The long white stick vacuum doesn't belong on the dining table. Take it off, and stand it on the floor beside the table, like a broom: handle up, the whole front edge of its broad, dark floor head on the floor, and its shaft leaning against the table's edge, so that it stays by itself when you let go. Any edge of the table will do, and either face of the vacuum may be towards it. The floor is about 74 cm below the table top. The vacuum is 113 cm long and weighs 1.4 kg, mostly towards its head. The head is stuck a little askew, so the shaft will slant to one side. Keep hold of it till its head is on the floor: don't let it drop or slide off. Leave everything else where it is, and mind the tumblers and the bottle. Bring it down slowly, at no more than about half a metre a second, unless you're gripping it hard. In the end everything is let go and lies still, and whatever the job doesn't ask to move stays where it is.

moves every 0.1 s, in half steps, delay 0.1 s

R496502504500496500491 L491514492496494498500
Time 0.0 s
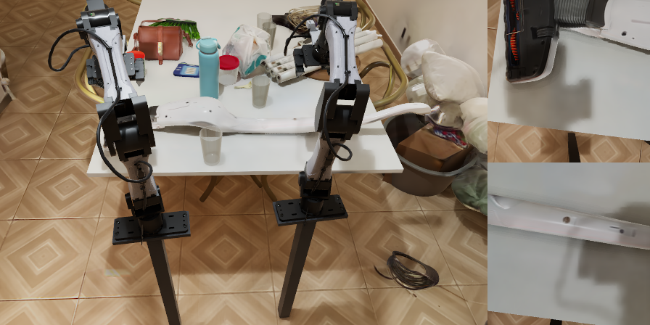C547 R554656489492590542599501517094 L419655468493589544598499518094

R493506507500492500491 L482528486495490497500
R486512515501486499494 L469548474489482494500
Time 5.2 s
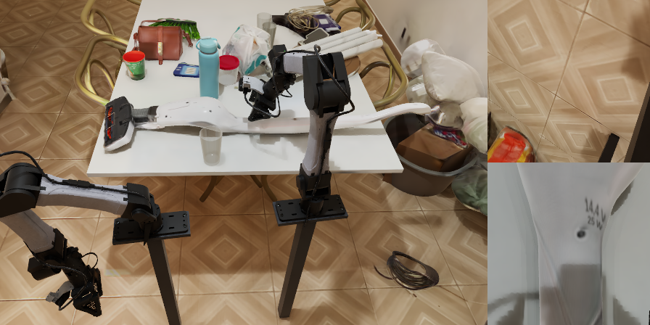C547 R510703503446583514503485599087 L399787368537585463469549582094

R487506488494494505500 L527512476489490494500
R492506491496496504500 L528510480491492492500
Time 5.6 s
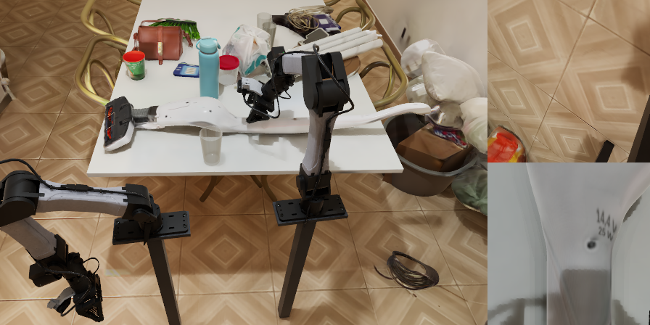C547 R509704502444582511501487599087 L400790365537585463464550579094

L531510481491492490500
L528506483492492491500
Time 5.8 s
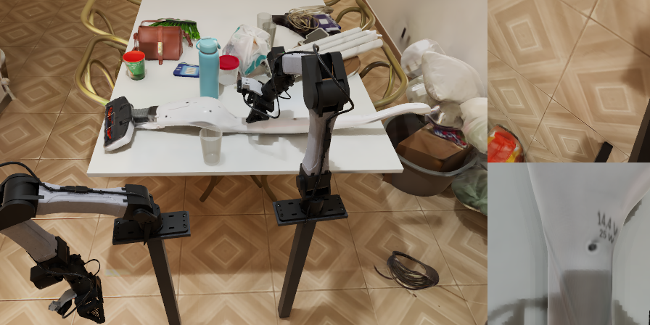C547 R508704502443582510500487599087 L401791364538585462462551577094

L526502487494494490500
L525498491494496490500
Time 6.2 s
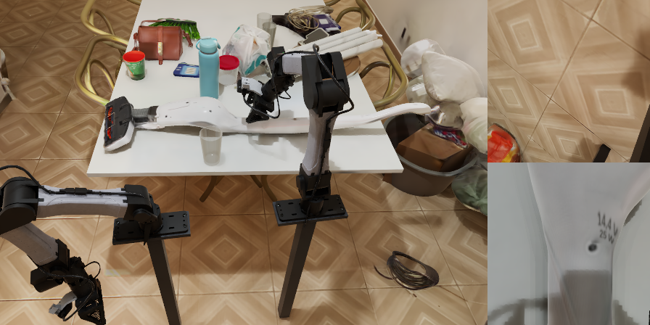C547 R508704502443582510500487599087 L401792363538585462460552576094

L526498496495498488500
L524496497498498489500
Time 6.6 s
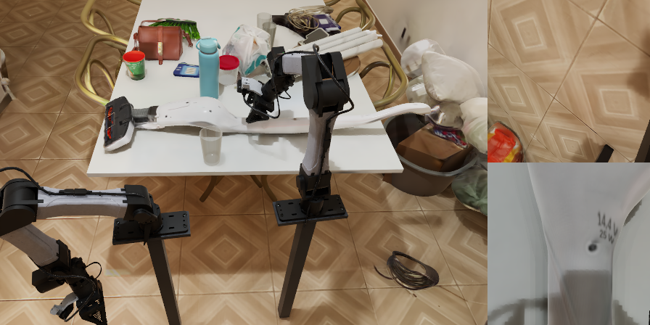C547 R508704502443582510500487599087 L402792362539583460461554574094

L513496502502500493500
L510498505
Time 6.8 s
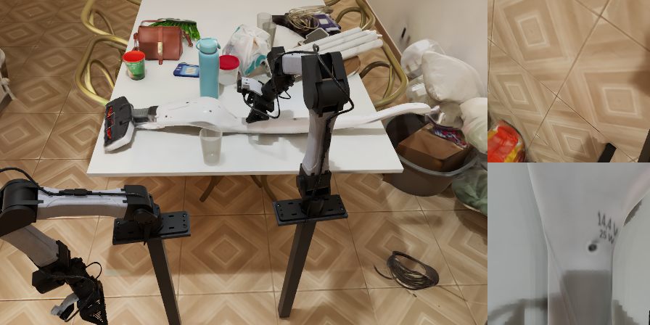C547 R508704502443582510500487599087 L403791362541582460462555574094

L505500503
L504500502
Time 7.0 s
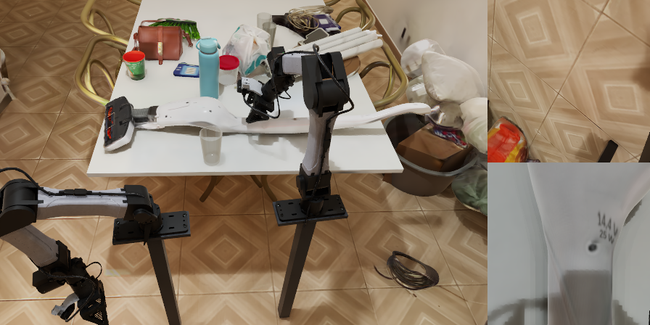C547 R508704502443582510500487599087 L404791362542582460462555574094

hold
hold
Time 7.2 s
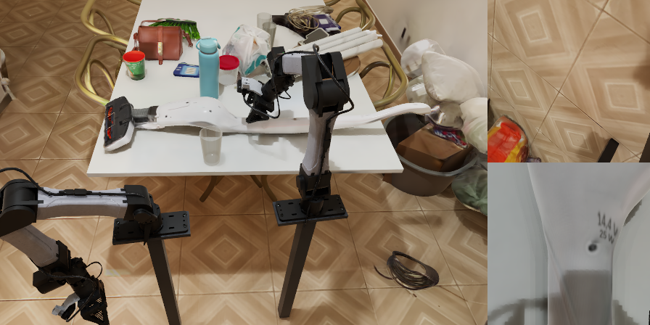C547 R508704502443582510500488599087 L404791362542582461463555575094

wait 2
R494518508
R486536518
R479564524
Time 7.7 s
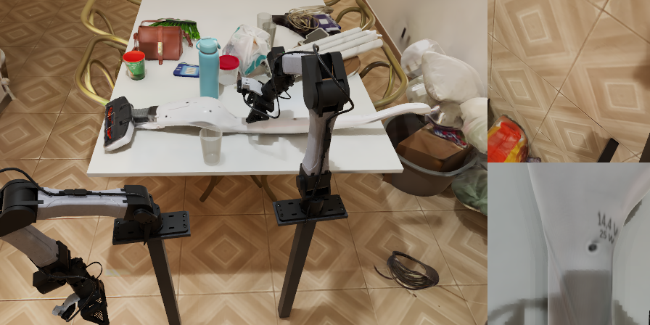C547 R508704502443582510500488599087 L404791362542582461463555574094

R471578528
R473566527
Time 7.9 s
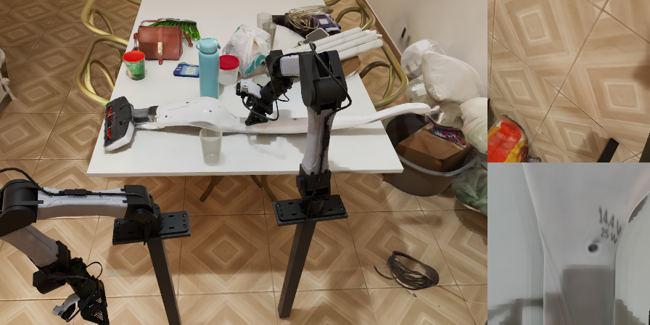C547 R507709503444582508499489599087 L404791362542582461463555574094

R474552528506504500500
R478542530507504502500
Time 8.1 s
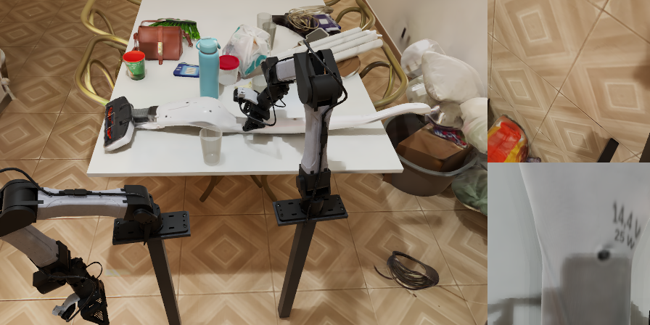C547 R506715503444582507499491600087 L404791362542582461463555574094

R480542526506504500500
R485536519504504499500
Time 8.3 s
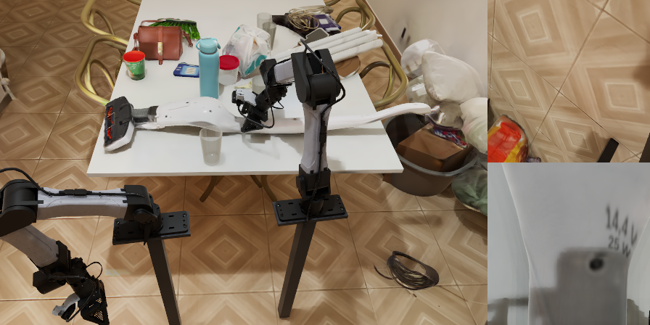C547 R504718505443582508499490599087 L404791362542582461463555574094

R488532516504504499500
R489526515504504499500
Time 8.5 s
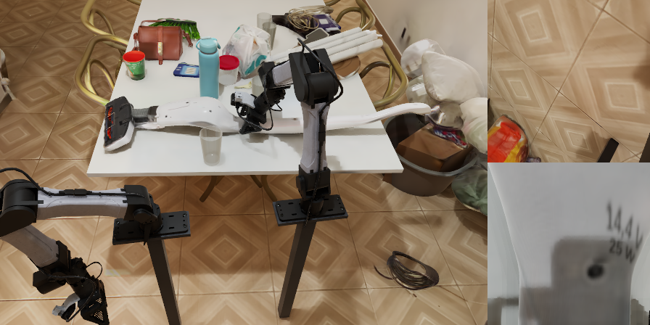C547 R503720506443582508499490599087 L404791362542582461462555574094

R491528514
R494530511
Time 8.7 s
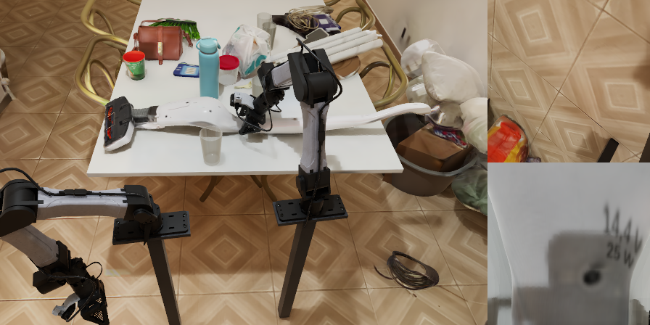C547 R503722507443582509499489599087 L404791362542582461462555574094

R495530510501504499492
R495528510501504499493
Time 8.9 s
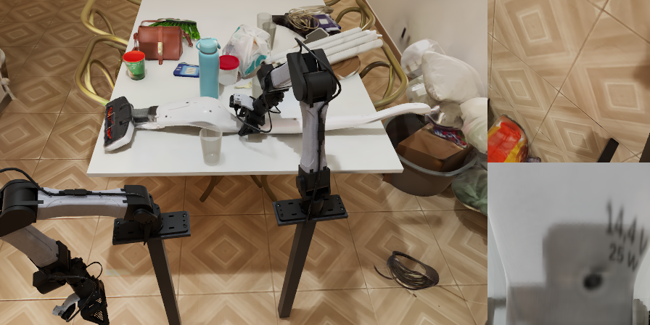C547 R502723507443581509499489599086 L404791362542582461462555574094

R495526510501504499496
R495520510501504499460
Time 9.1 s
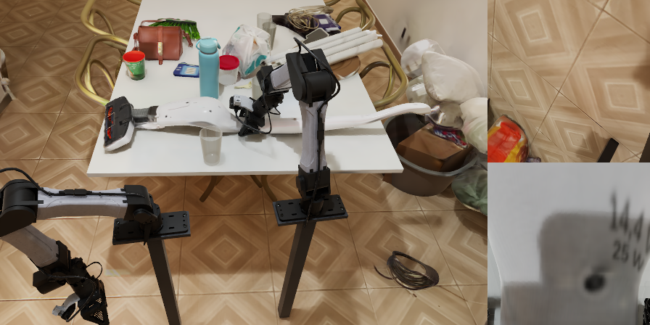C547 R502725507443581509499489599081 L404791362542582461462555574094

R495514507501504499460
R497516503500504497460
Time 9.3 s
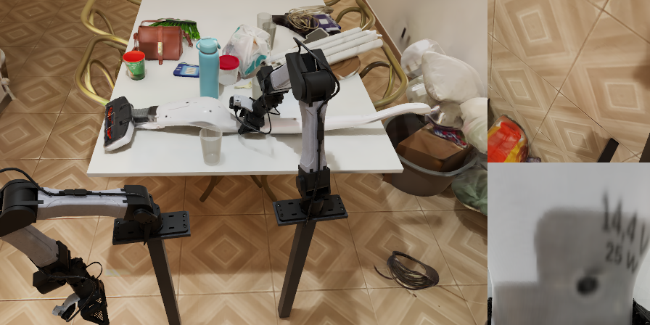C547 R502725508442581510499488599062 L404791362542582461462555574094

R497516503500504497460
R497516503500504497460
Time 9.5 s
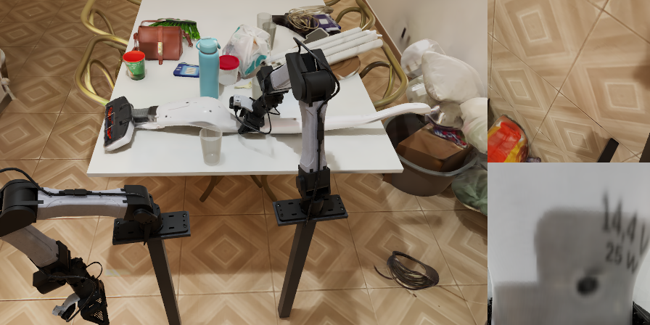C547 R502725508442581510499488599061 L404791362542582461462555574094

R499516501500504497460
R499516501
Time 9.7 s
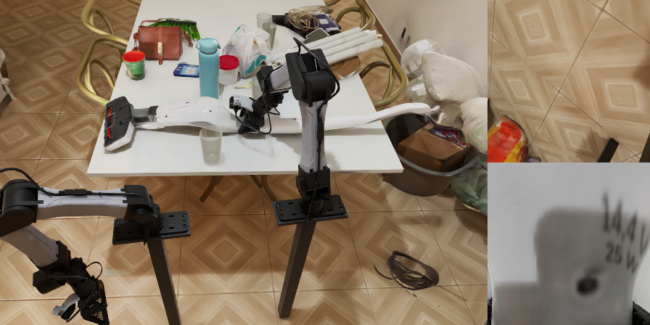C547 R502725508442581510499488599061 L404791362542582461462555574094

R499516501
R499516501
R499516501
R499516501
R499516501
R499516501
R499516501
R497516503
R499516501
R499516501
R499516501
R499516501
R490506504501502501490
R483496508502500509490
R465470512507496520490
R445442517512492535490
R427412520516484548490
R411380523521478562490
R412380522522480561490
R412382522521480559490
R412382522521480559490
R412382522521480559490
R412382522521480559490
R412382522521480559490
R401348521526472574490
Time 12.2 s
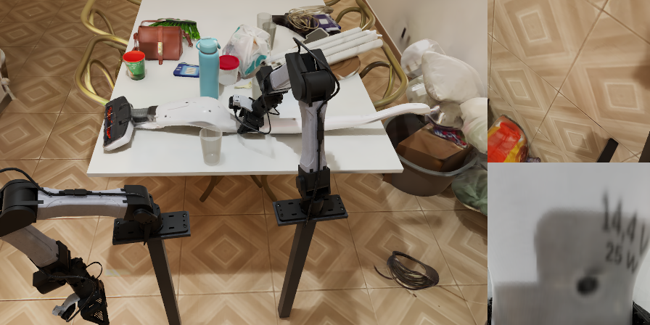C547 R501725508442581510500488599061 L404791362542582461462555575094

R408350523527472572490
R415352522526472571490
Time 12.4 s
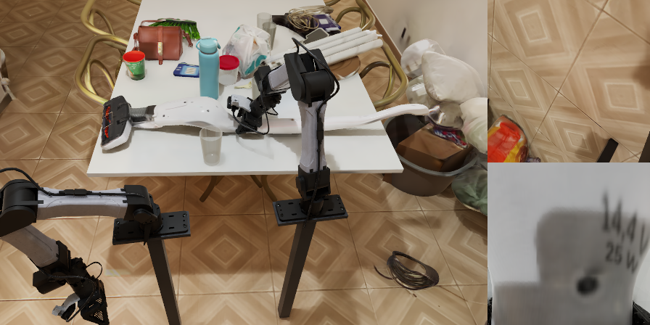C547 R500724508442581510500488599061 L404791362542582461462555574094

R417354521526470571490
R417356518527470570490
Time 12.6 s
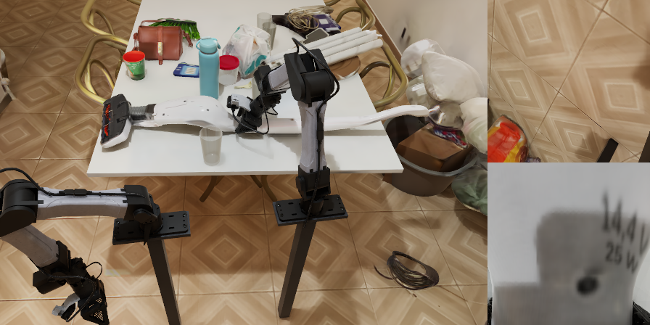C547 R500724508442580510501488599061 L404791362542582461462555574094

R417356518527470570490
R417356518527470570490
R418358517526468568490
